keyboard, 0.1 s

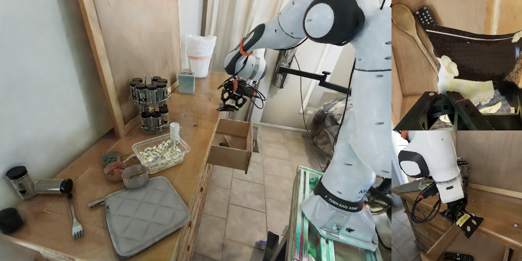R 204 450 960, -22 97 12, -93 -25 27, 55. Camera 505, 3 53 85, 100 -5 0

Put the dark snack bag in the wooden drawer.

> d6 f10 s1
